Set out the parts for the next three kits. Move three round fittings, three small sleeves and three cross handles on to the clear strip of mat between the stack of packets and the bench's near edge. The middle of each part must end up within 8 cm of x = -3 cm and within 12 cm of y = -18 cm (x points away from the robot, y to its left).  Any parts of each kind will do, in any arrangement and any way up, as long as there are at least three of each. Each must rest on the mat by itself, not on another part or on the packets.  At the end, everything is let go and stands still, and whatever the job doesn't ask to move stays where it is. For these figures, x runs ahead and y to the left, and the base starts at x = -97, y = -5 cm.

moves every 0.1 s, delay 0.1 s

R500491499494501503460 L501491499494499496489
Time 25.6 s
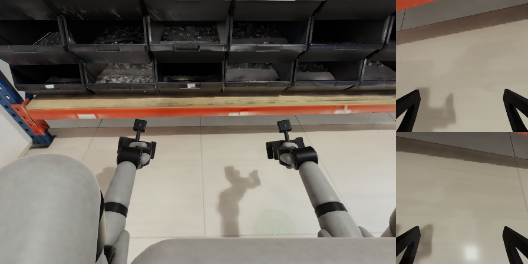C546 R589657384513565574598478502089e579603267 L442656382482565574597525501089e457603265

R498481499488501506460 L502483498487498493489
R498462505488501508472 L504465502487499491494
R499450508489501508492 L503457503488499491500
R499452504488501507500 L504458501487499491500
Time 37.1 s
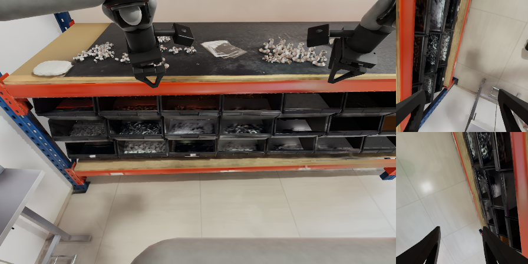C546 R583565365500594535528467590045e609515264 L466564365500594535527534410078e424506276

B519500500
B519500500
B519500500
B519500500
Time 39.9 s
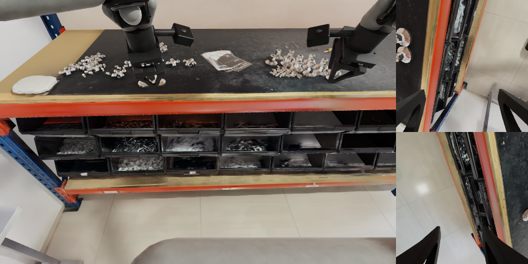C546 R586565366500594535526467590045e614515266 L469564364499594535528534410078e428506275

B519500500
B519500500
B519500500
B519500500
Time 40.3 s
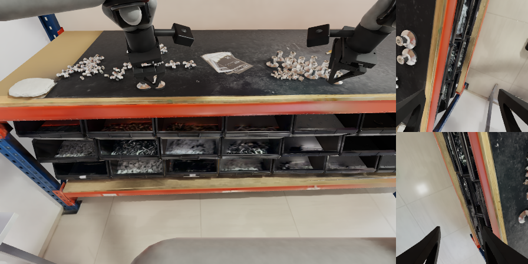C545 R587566367500594535528467590045e613516267 L470566366500594535527534410078e428508278

B519500500
B519500500
B519500500
B519500500
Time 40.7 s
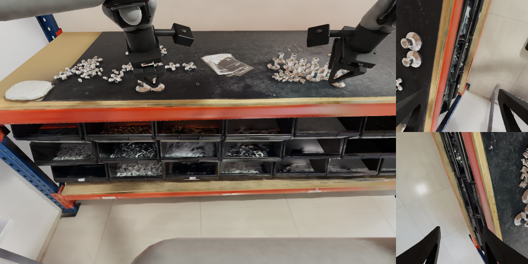C545 R588565365501594535528467590045e614515265 L471564365500594535526534410078e428506277

B519500500
B520500500
B519500500
B519500500
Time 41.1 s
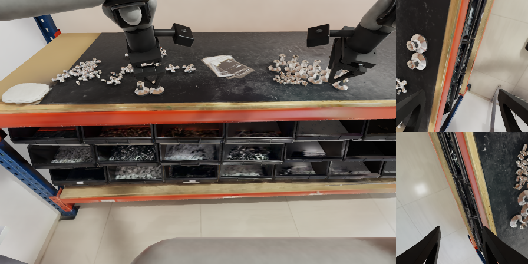C546 R583564363500594535528467590045e610514262 L467563362500594535527534410078e424506274

B519500500
B519500500
B519500500
B519500500
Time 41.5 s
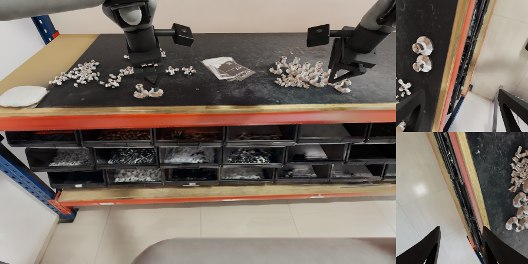C545 R586567367501594535528467590045e612516267 L469566367500594535526534410078e426508279

B519500500
B519500500
B519500500
B519500500
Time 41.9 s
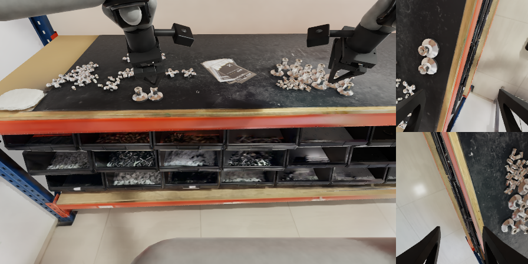C546 R589566365500594535528467590045e616516265 L473566365500594535527534410078e430508276

B519500500
B519500500
B519500500
B519500500
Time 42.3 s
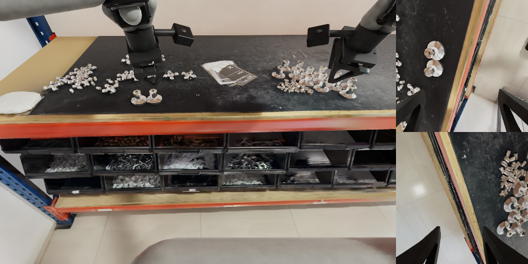C545 R589563365500594535528467590045e615513265 L472562365500594535527534410078e430504276

B519500500
B519500500
B520500500
B520500500
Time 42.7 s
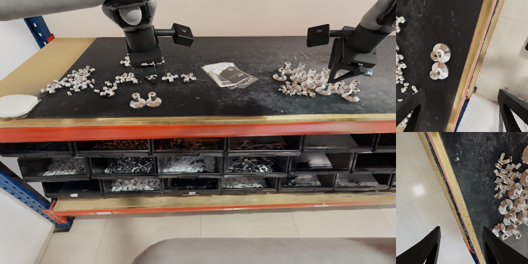C546 R586567367500594535526467590045e614517267 L469566365499594535528534410078e428508276

B520500500
B519500500
B519500500
B519500500
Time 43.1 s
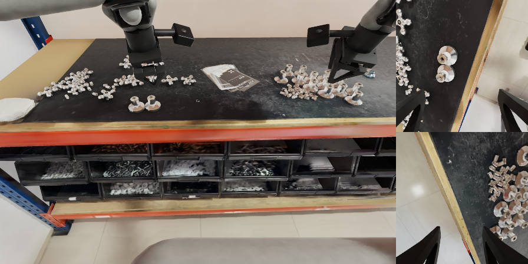C545 R586563369500594535528467590045e612513268 L469563368500594535527534410078e427505280

B519500500
B519500500
B519500500
B519500500
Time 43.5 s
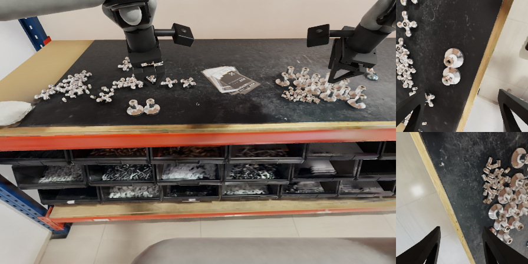C545 R587564367500594535527467590045e614514267 L470563366500594535527534410078e428505277

B519500500
B519500500
B519500500
B519500500
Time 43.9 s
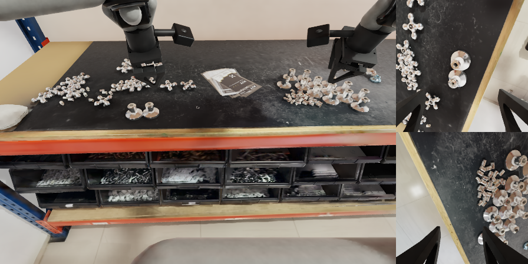C545 R584563365500594535527467590045e611512265 L467562364500594535527534410078e425504275

B519500500
B519500500
B519500500
B519500500
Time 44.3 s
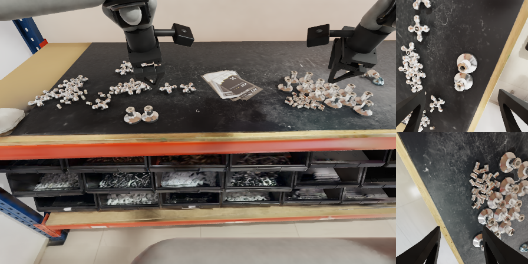C546 R588565366500594535528467590045e614515266 L471564366500594535527534410078e429506277

B519500500
B519500500
B519500500
B519500500
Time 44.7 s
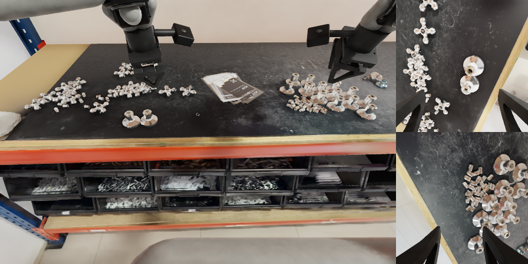C545 R588565365501594535529467590045e613515265 L471564366500594535525534409078e428506279

B519500500
B519500500
B519500500
B519500500
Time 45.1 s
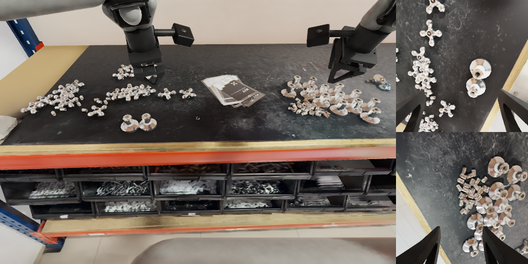C546 R589566367501594535528467590045e615515267 L473565367500594535526534410078e429507279

B519500500
B519500500
B519500500
B519500500
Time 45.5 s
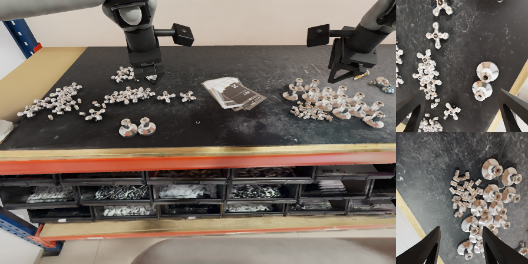C546 R587564367501594535528467590045e613514266 L470563367500594535526534410078e427505279

B519500500
B519500500
B519500500
B519500500
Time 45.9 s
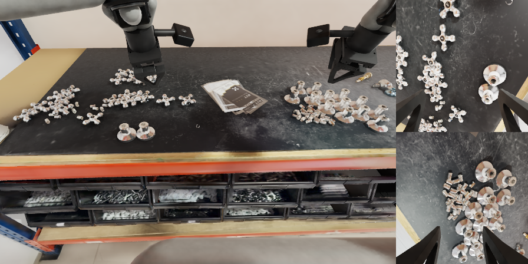C545 R587564368500594535527467590045e615514268 L470564367499594535528534410078e429506278

B519500500
B519500500
B519500500
B519500500
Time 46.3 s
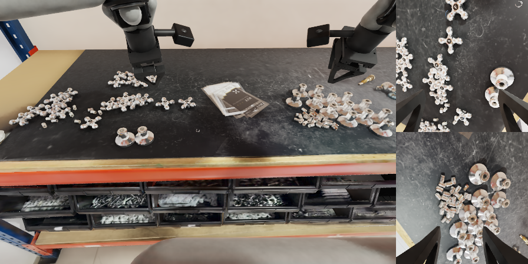C545 R592569367500594535527467590045e619519267 L475569366500594535527534410078e433511278

B519500500
B519500500
B519500500
B519500500
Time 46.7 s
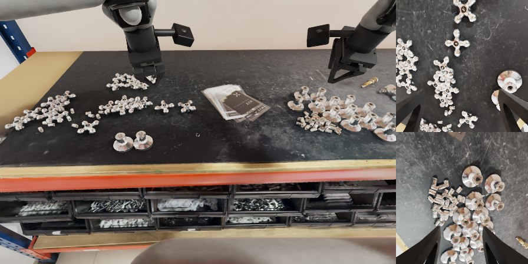C545 R588568372500594535527467590045e616518272 L472568370499594535528534410078e430510281

B519500500
B519500500
B519500500
B519500500
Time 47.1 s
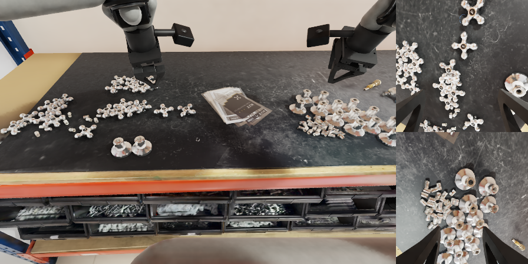C546 R588566367500594535528467590045e615516267 L472566366500594535527534410078e429508278

B519500500
B519500500
B519500500
B514500500
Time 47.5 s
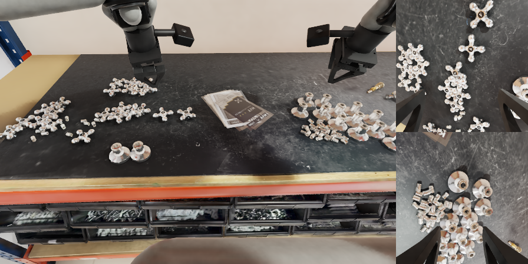C545 R586565368500594535527467590045e614515267 L470564366499594535528534410078e428506277

B509500500
B505500500
hold
hold
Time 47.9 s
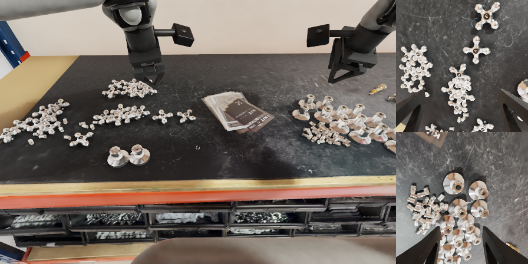C545 R586565366500594535528467590045e613515266 L470564365500594535527534410078e427506277

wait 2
R500506506495500500500
R500514512491499500500
R499524516489499500500
R497530516489499500500
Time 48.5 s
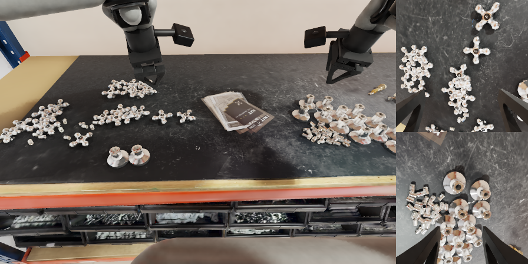C545 R587568369501596527528473592045e612517271 L470564365500594535527534410078e427506277

R496522511493499501500
R496526507493499501500
R499529507492500500500
R500530506492500500500
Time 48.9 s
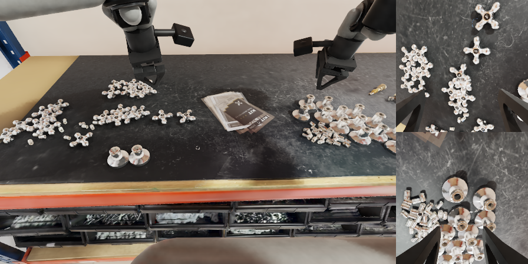C545 R587577374500598518527483595045e608523279 L470564365500594535527534410078e427506277

R497527503492499501500
R498520502493499500500
R499517501494500500500
R499515500495500500500
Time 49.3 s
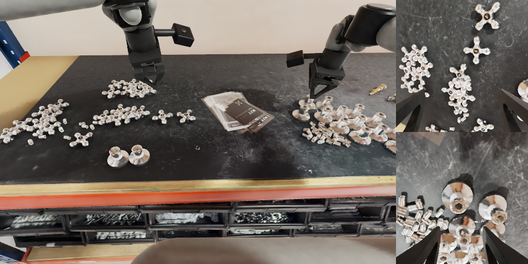C545 R587586376500600509527492596045e605527284 L470564365500594535527534410078e427506277

R499511499496500500500e493496506
R500509499497500500500e494494505
R499504502498499500500
R498501504
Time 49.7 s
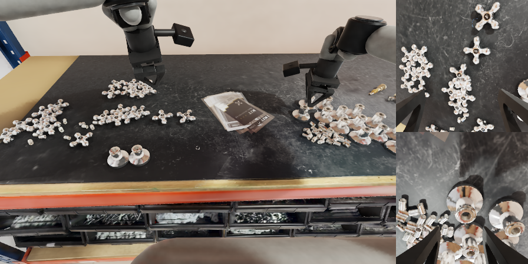C545 R587592375500600502527498596045e603528287 L470564365500594535527534410078e427506277

R498504502499500500500
R500507501498500500500
R501506500
R500504499e496495502
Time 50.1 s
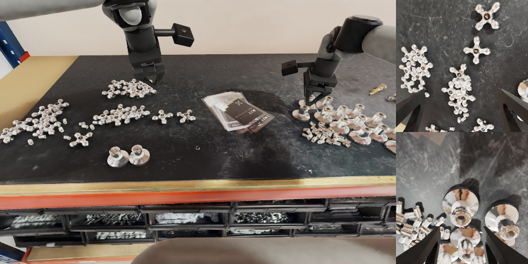C545 R586593376500600502527498596045e601528288 L470564365500594535527534410078e427506277

R500502499e497495502
hold
R498496503
R498497502
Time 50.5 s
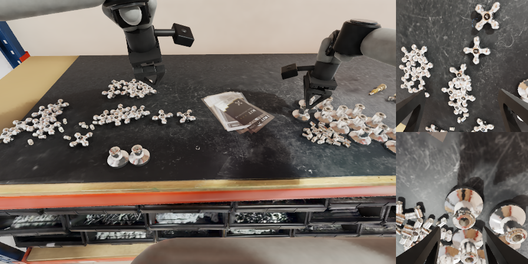C545 R587595375501600500527500596045e601528288 L470564365500594535527534410078e427506277

hold
hold
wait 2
R501502500 L507504502497507500500
R501505501 L514509504493513500500
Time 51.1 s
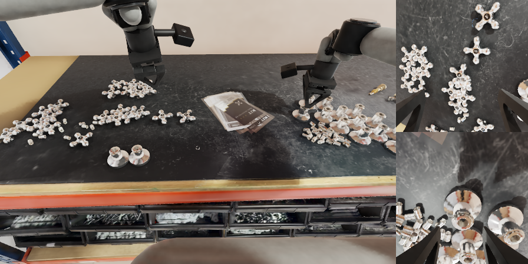C545 R587595376500600500527499596045e601528289 L470565365500594534525533409078e428506277

R501509500 L520515506492515501500
R501512499 L524517507493516501500
R501514498 L526521506492517501500
R501513498 L523525505491516502500
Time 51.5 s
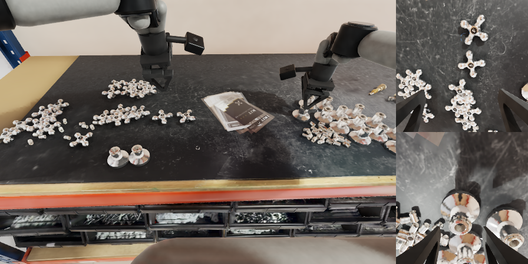C545 R586597376500600501526499596045e600529289 L478570368505597524505524403078e431508282

R501510498 L521527505492515502500
R501509498e497498502 L521528504492516503500
R502507498e497497502 L517530503492516503500
R500504498 L513528501493514503500
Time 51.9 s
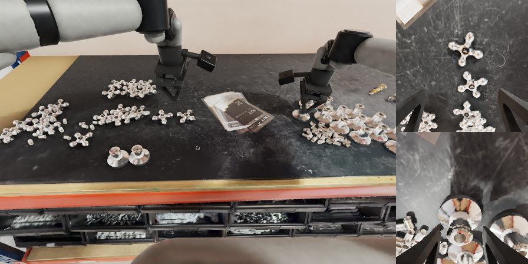C545 R587601376501600501526499596045e600530289 L486581371506599512482513402078e436514289

R499499501 L508520500496509502500
R500499501500501500460 L506515500496508502500
R501498500499501500460 L504514500496509503500
R501498500500501500470 L503514500497508503500
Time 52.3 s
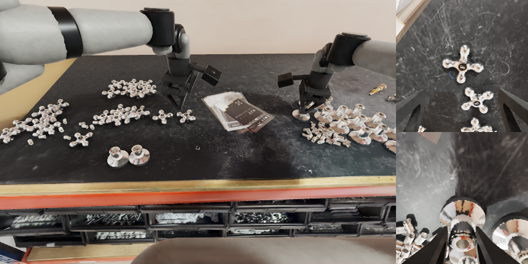C545 R587602376501600500526499596027e600530290 L489590371504600505468506405078e439518294

R501500499500500500475 L503512499497507502500
R501500498499500500475 L501507499498504501500
R501499499499501500475 L500505500
L501505500499502501500
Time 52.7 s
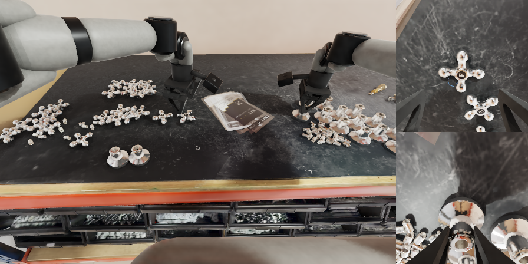C545 R587602376501600500527499596025e600530290 L489594371502600502461502408078e441520296

L501507500
L501508499499502501500
L500508499499503501500
L500504500
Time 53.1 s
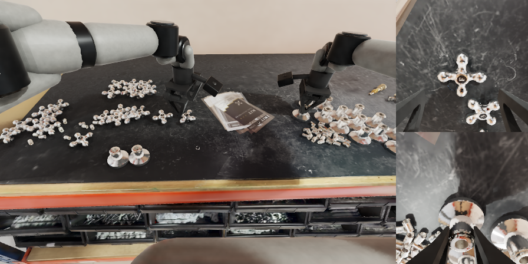C545 R587602376501600500527499596025e599530290 L490596371501600501459501409078e441522296

hold
hold
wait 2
R500487500 L500501500
R500474500 L500503499
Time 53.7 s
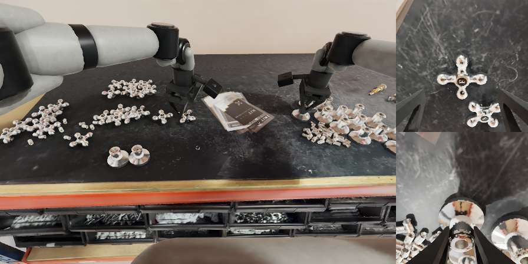C545 R587602376500600499527500596025e600529289 L490597371500600501458501409078e442522297

R493469492501497500490 L501505499
R487471481502495500490 L501505499
R489483482500496500490 L501503500
R490493480500498499490 L500502500
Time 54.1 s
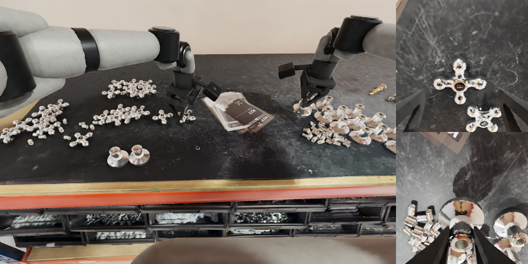C545 R582592372500600500522500598025e602524286 L490599370500600499457499410078e442523297

R485497474501498499490 L500502501
R478497469501496500490 L500504501
R487495482 L500503501
R491495483501498499490 L501502501
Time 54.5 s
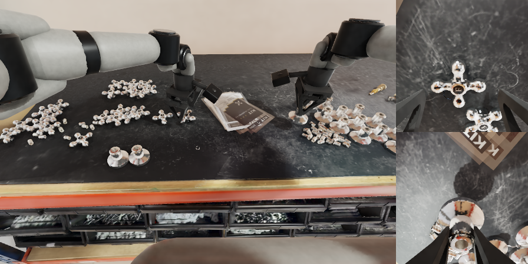C545 R575592361500600499518501598025e605521281 L490601370500600499457499410078e442524297

R485497476501497500490 L501502502
R478498469500496500490 L501503502
R488497481 L500503502
R488496481501498500490 L500502502
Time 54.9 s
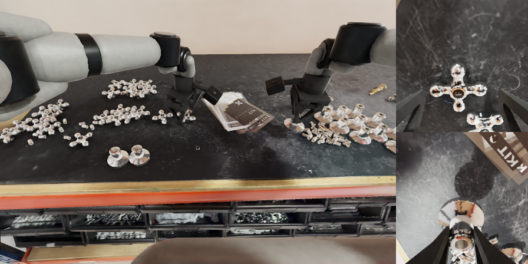C545 R569592352500600499513501599025e606518277 L490602370500600499457499410078e442525297

R484497475502497500490 L500502502
R478498469501496500490 L501502502
R487498481 L501502502
R488496482501498500490 L501502501
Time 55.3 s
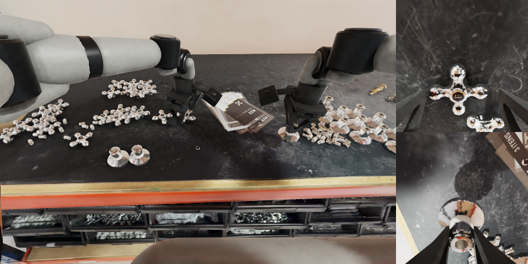C545 R562592343500600499509501600025e607516274 L490604370500600499457499410078e442525298

R484497475501496499490 L500502502
R481498472500495500490 L500502502
R484503477501496500490 L500502502
R489505481501497500490 L501501501
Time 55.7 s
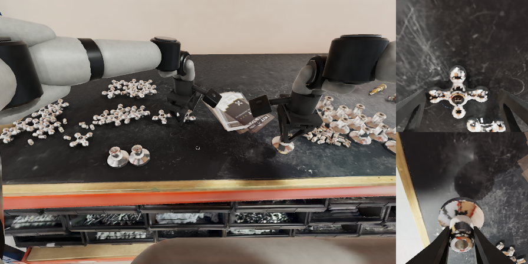C545 R555592334500600500504500600025e608515272 L490605370500600499457499410078e442526298

R488507481500496500490 L501501501
R494503490e497493499
R498507494e496493500 L501500502
R498507500501498500490 L501500502
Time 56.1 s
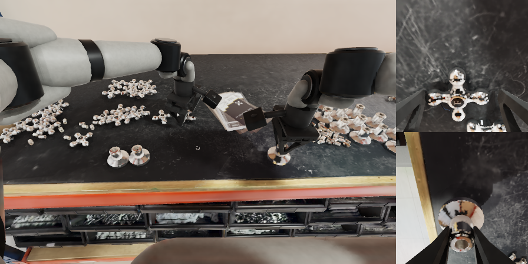C545 R552595327500600499501501600025e608515272 L490605370500600499457499410078e442526298

R496507501502497500490 L501500502
R497508498501497500490 L500500502
R498506499
R498506499 L500500501
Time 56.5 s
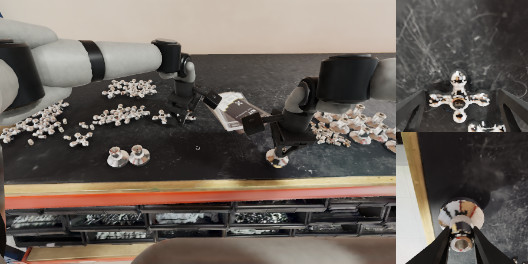C545 R551598327501600500498500600025e607515273 L490606370500600499457499410078e442526298

R499507500 L500500501
R499508500
R500506500e497495502 L500500500500501500460
R500504500e496494501 L500499500500501500460
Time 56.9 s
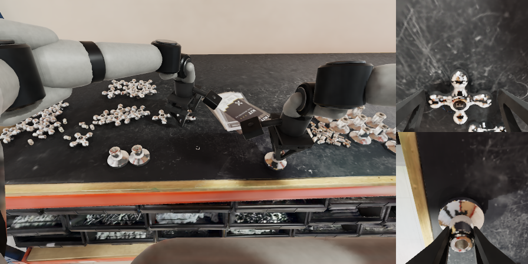C545 R551601327500600500498500600025e607516273 L490606370500600500457500410071e442527298

R499499501501499500521 L500499500500500500460
R498498502501499500521 L500499500500500500460
R499498501501499500518 L500499500500500500460
R499498501
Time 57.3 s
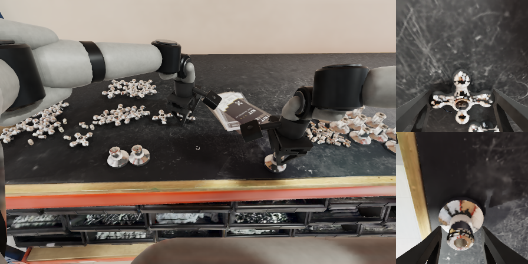C545 R551602327501600499497501600043e606515274 L490606370500600500457500410065e442527298

R499498501
hold
hold
hold
hold
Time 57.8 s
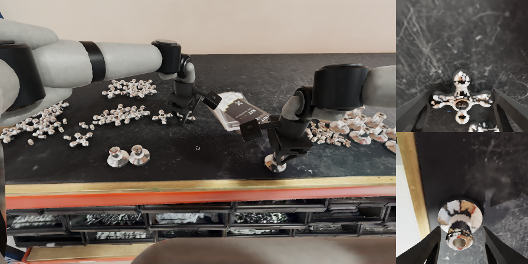C545 R551602327501600500497500600044e606515274 L490606371500600500457500410065e442527298

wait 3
R500489500 L500493500
R500478500 L500487500
R509472506 L500483499
R516471513 L500480500
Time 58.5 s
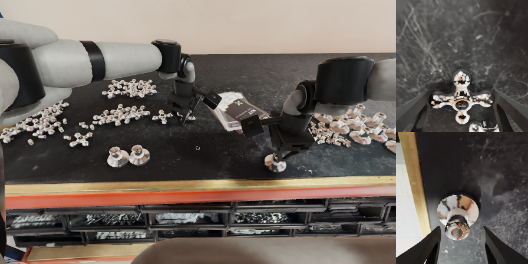C545 R551597328501600501496499600044e606513272 L490605371500600500457500410065e442526298

R515482510 L500485498
R521491514 L504481495
R525496518 L509475490
R534496524 L511470489
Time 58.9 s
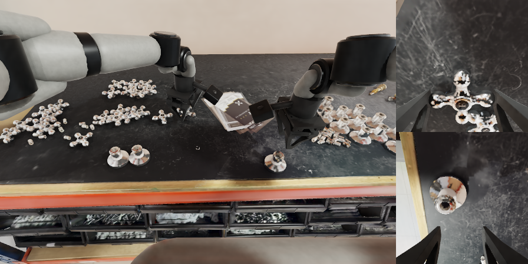C545 R556591333500600501495499600044e606510269 L491600370500600501457501410065e442523297

R532497523 L515479483
R530500520 L519488477
R531501521 L524493473
R522501513 L516493482
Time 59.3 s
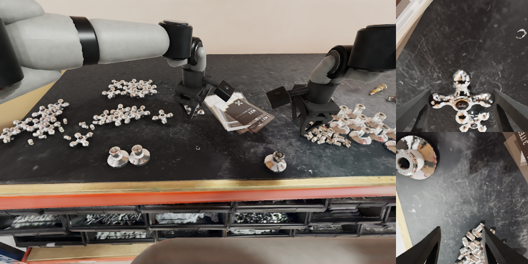C545 R568590344500600502496498600044e607510269 L497594363500600500457500410065e442519296

R522501513 L517493484
R525500517 L522494480
R533500523 L528496473
R519502513 L520495482
